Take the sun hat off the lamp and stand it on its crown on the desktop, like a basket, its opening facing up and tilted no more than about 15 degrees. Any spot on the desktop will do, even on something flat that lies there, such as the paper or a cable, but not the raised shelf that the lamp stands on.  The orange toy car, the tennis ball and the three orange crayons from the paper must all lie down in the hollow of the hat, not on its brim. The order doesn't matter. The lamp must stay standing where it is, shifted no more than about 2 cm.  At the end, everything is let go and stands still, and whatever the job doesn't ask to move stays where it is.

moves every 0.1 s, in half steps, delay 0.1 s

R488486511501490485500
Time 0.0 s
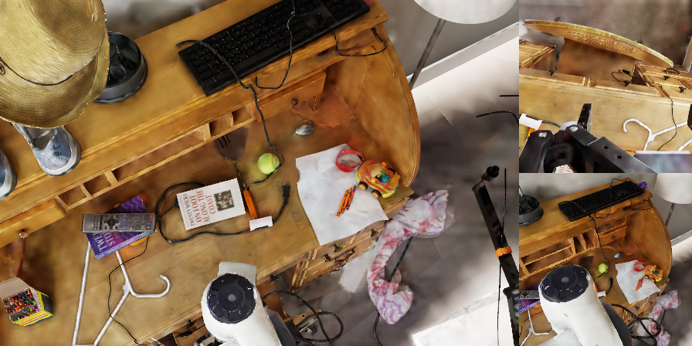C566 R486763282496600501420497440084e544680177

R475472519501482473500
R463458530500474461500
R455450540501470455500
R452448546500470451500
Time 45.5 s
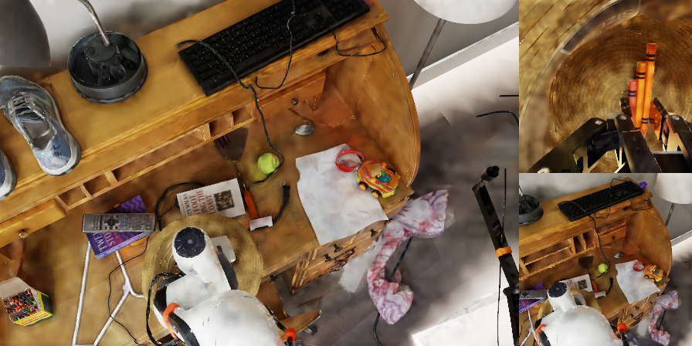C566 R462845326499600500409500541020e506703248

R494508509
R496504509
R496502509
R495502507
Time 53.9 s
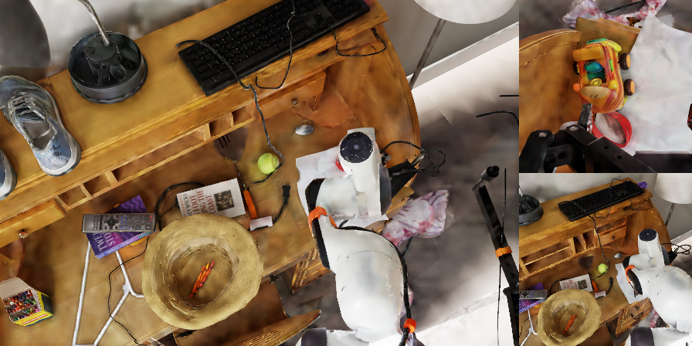C566 R576818384529594520433534435084e540716261

R532544551506482489500
R528542548508484490500
R525536542508486490500
R522532538506486491500
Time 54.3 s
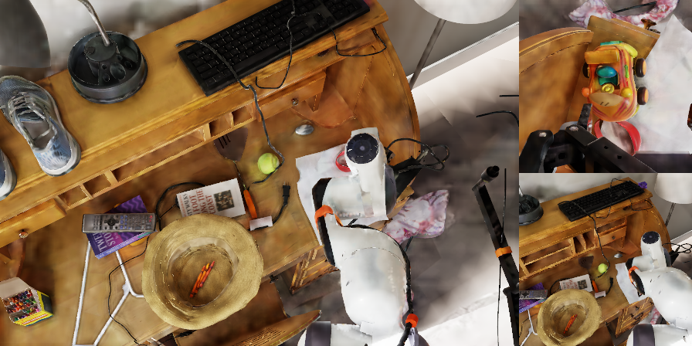C566 R579823387529593522438536431084e542721264

R519528535507488493500
R517524535507488493500
R517524533507490493500
R515526534507490493500
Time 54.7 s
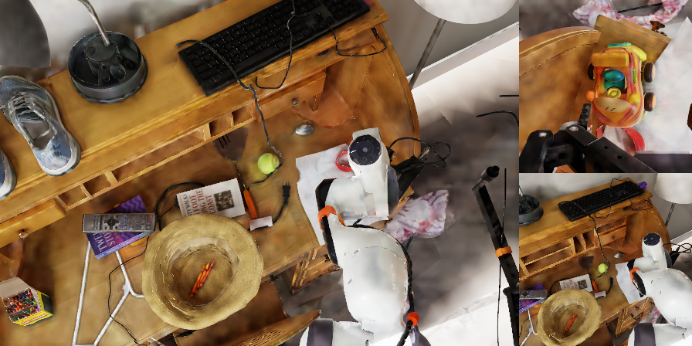C566 R582825389530593523441537428084e543724265

R512522530507492493500
R508520529507492495500
R505516526507494495500
R505512526507494495500
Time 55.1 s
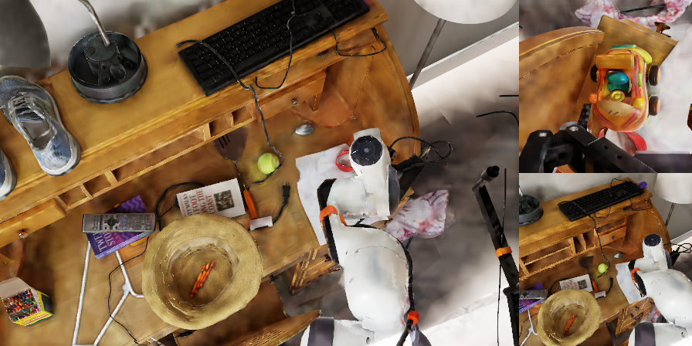C566 R583826390530592523442537428084e544725266

R503512524507494495500
R503512524507494495500
R502514518505496497500
R500510512
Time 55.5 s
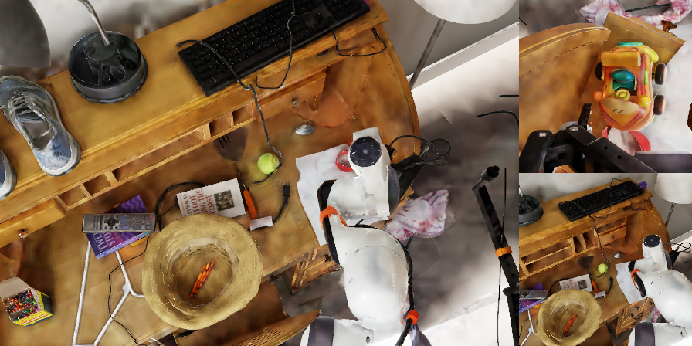C566 R583827392531591526444540427084e544727266

R502504508
hold
R500496500
R498496498
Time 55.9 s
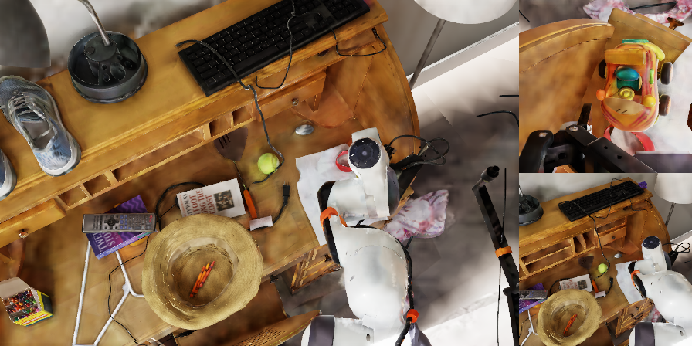C566 R583828393531591527445541427084e544728267

R497498496
R497500496
R499500496
R499500496
R499500496
R499500496
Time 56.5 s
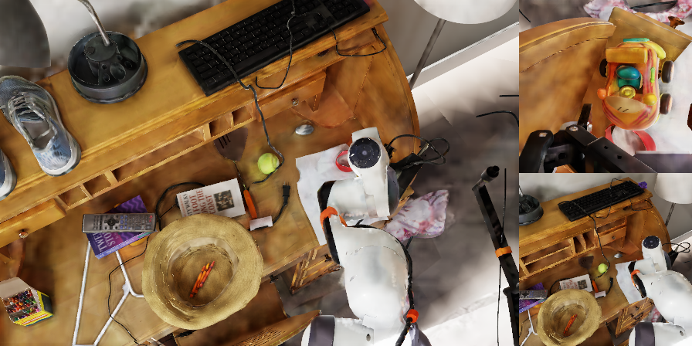C566 R583828393531591527445541427084e544728267

R499500496
R503520505493498504500
R505538515485498509500
R505536517487496509500
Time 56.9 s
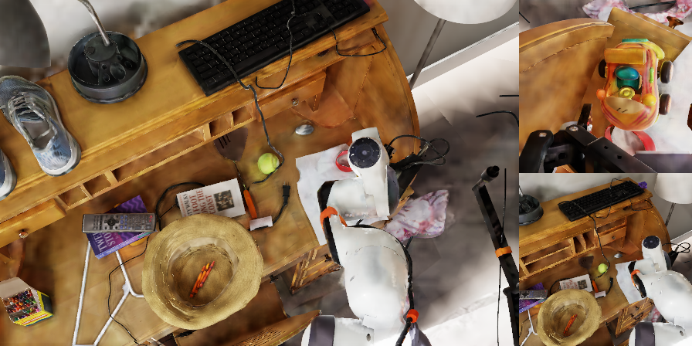C566 R583829392531592525443539427084e545730267

R509544525491496508500
R511548524495494507500
R509548523497494505500
R504536520497494505500
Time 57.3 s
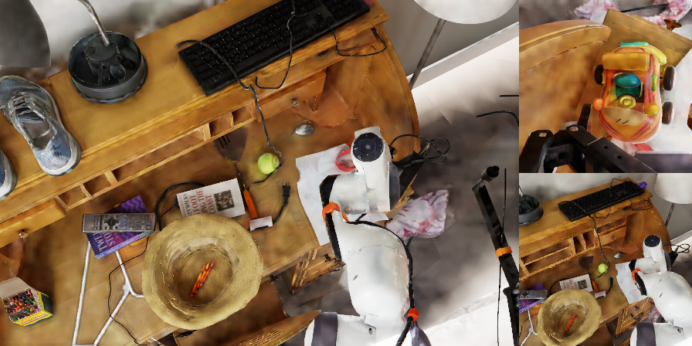C566 R586835394530593522443536426084e546737269

R499530516499494504500
R499524515499494504500
R498520513497494505500
R498520513497494505500
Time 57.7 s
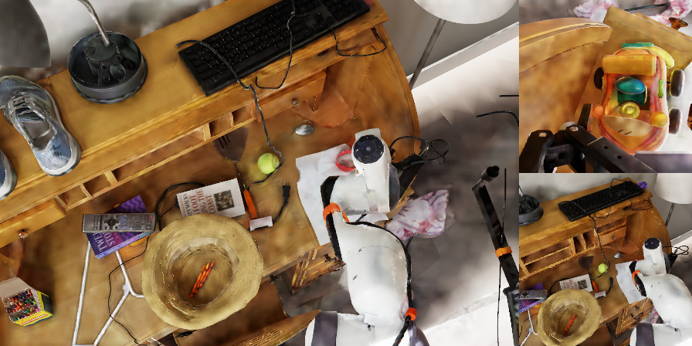C566 R587839396530593522443536426084e547742270

R500522512497494505500
R498524513497494505500
R498522511497494505500
R496516509497494505500
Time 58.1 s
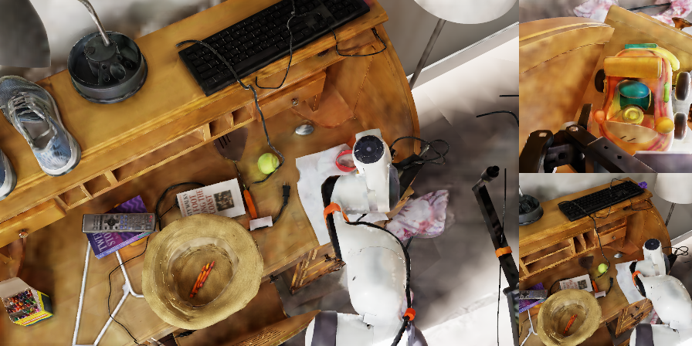C566 R587841397530593522443536426084e547745271

R495510507499494504500
R493506507497494505500
R493502505497494505500
R493502505497494505500
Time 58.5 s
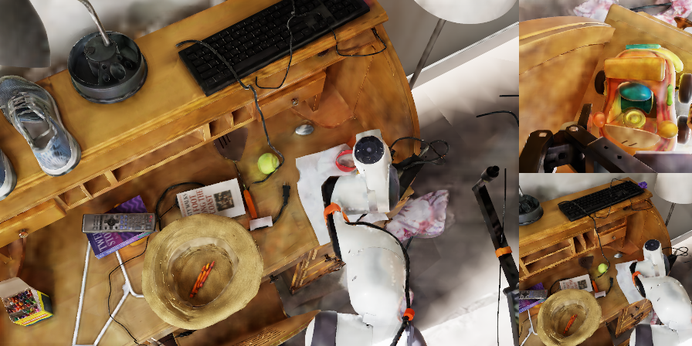C566 R588842397530593522443536426084e548747271

R491504504497494505500
R493504504499496504500
R495504503
R496502501
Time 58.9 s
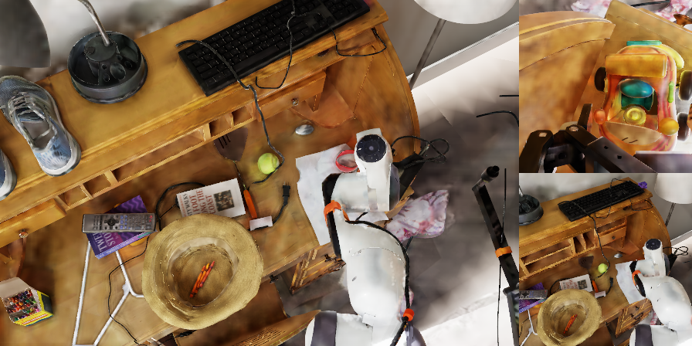C566 R587842397527594522443534425084e548748271

hold
hold
hold
hold
R500500498500500500460
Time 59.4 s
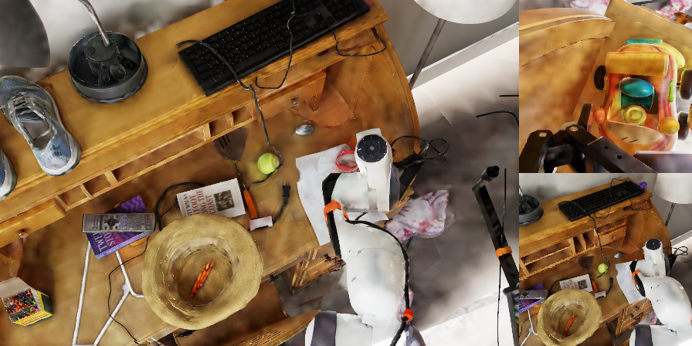C566 R587843398527594522444534425084e548749271

R500500498500500500460
R500500498500500500460
R500500498500500500460
R500500498500500500460
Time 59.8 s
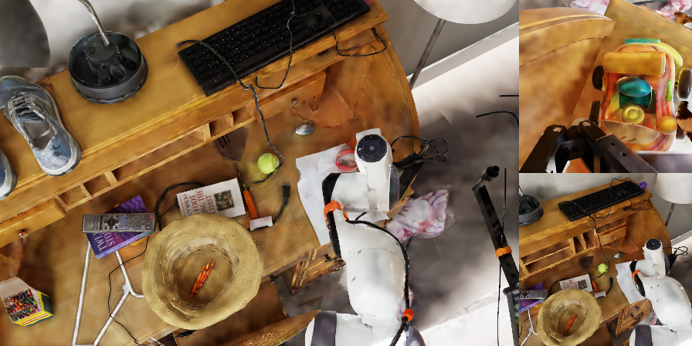C566 R587843398527594522444534425070e548749271

R500500498500500500460
R500500498500500500460
hold
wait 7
R477460486
